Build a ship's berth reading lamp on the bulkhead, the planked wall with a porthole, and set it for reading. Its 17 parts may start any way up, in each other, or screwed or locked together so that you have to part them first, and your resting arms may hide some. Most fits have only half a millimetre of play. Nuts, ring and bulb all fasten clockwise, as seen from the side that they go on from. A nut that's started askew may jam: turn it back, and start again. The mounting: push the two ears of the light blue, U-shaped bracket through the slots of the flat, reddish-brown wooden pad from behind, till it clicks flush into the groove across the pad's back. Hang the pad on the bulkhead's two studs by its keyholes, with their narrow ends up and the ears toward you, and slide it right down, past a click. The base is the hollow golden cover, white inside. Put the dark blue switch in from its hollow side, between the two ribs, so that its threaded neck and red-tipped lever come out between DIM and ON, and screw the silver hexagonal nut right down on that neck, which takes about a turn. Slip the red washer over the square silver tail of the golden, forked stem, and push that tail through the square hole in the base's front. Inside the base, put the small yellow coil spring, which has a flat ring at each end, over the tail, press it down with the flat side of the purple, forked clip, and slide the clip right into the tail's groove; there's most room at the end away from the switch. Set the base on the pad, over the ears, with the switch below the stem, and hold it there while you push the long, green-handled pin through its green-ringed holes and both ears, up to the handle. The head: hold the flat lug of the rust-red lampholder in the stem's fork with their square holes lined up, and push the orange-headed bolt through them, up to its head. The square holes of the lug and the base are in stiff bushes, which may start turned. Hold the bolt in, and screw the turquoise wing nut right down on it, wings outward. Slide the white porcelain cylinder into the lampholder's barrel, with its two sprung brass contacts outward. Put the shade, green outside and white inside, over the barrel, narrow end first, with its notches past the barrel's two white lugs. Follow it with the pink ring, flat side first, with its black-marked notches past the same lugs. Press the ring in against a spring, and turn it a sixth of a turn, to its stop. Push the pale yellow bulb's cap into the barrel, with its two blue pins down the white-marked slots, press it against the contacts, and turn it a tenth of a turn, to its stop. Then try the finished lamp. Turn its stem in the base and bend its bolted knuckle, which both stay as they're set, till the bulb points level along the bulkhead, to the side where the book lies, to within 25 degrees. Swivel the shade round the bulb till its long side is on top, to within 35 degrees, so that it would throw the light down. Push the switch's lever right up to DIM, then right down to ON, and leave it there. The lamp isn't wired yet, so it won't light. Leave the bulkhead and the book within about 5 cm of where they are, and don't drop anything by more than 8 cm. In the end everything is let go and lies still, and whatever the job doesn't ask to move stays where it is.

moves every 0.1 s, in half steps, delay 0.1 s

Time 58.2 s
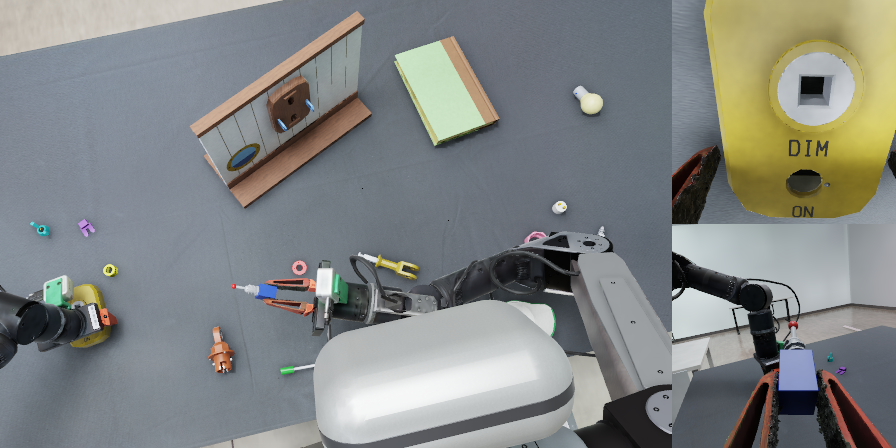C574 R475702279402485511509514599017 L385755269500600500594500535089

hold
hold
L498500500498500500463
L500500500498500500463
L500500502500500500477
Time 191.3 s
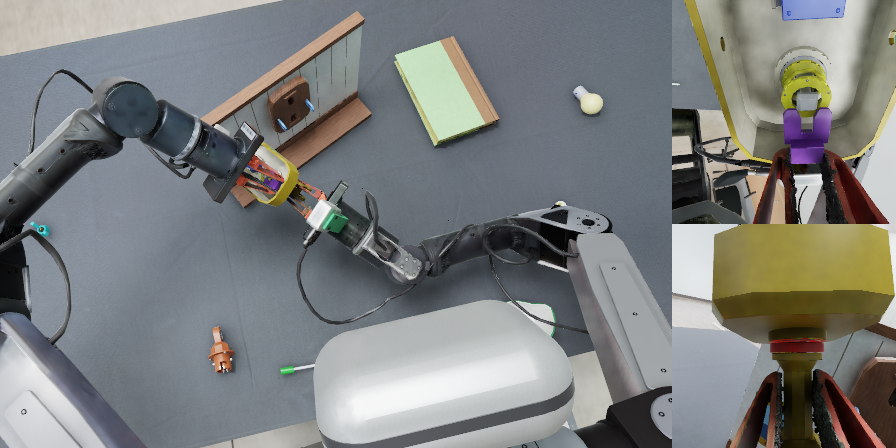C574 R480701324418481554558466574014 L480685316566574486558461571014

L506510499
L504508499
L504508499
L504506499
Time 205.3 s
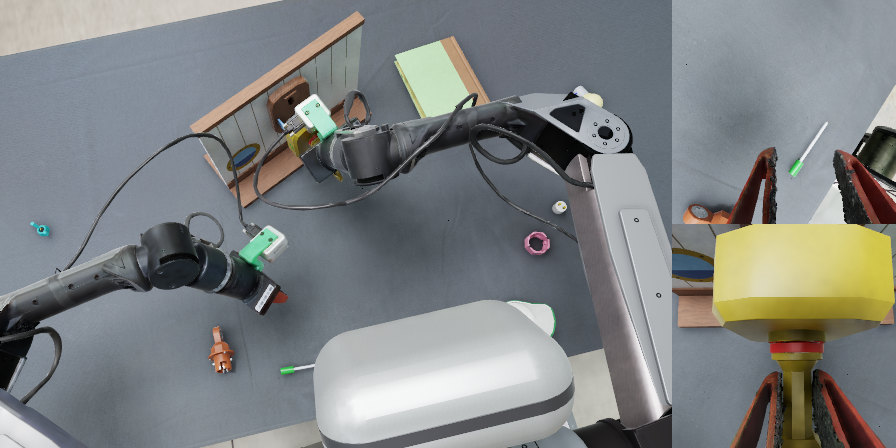C574 R496710341471585543579496561014 L477718281547588494570458442029

R513506515
R513508513499500504490
R505508505
R498506502
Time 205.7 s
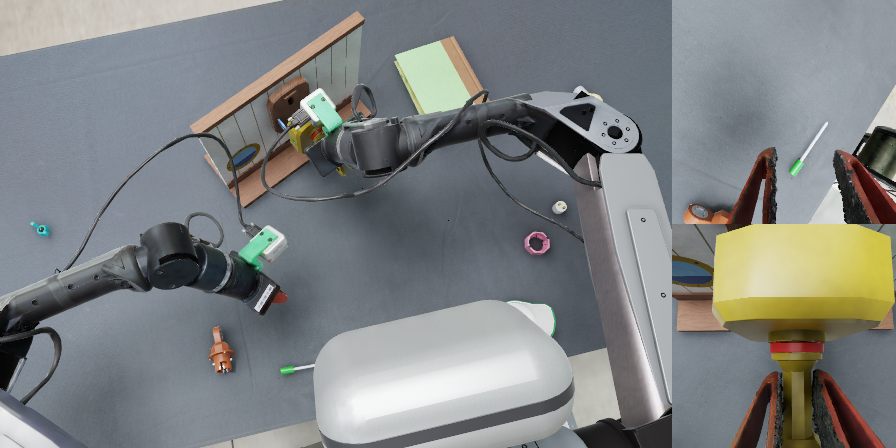C574 R497710344469585543579498561014 L477718281547588494570458442029

R492502500
R491502502
R494502501
R495502497
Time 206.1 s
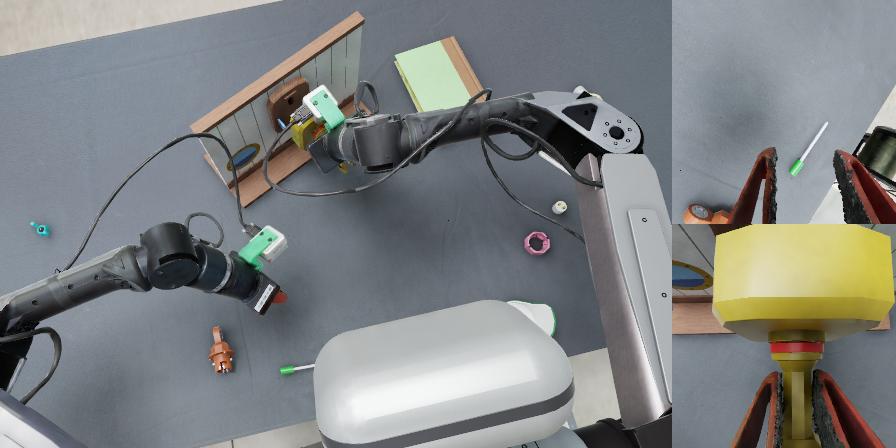C574 R498710345469585543580498560014 L477718281547588494570458443029

R495502497
R495502497
R495502497
hold
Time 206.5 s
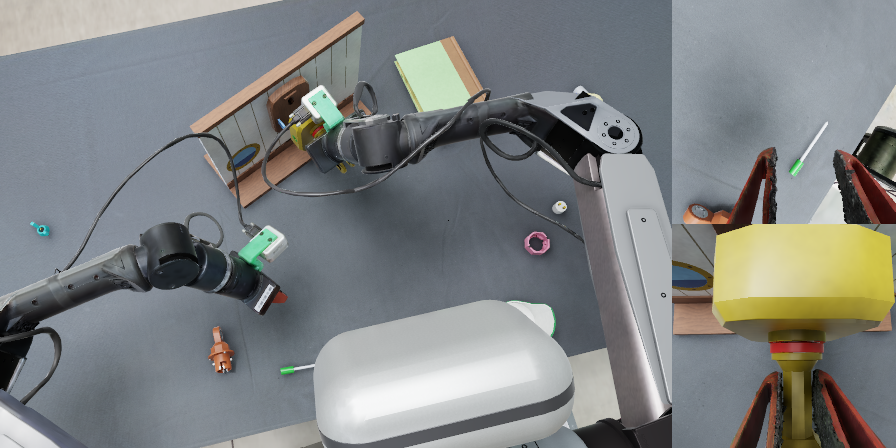C574 R497710345469585543579498561014 L477718281547588494570458442029

hold
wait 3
R496500499498498498490
R493500496
R492500498
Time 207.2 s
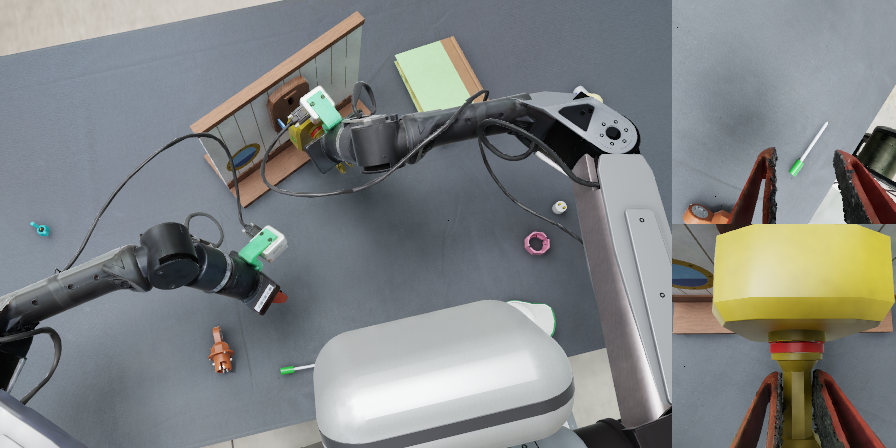C574 R496711345469585542579498561014 L477718281547588494570458442029

R492498500
R495498503
R495498503
R498498502
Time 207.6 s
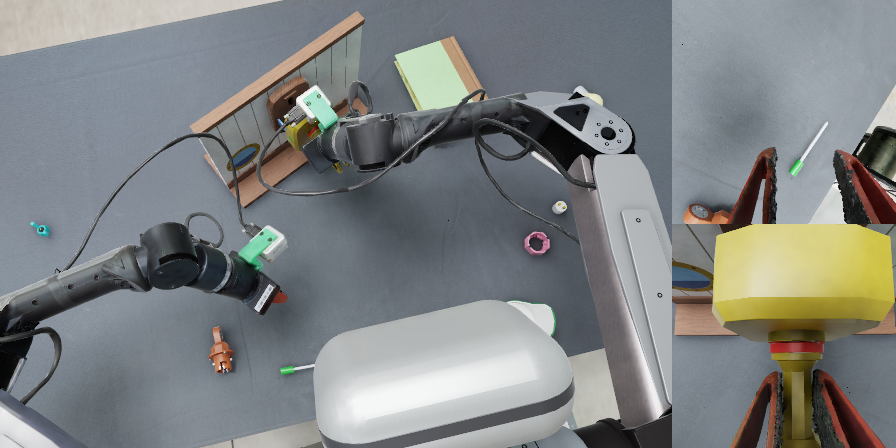C574 R495711345469585542579498561014 L477718281547588494570458442029

hold
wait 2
R505496495
R508496492
R510494492
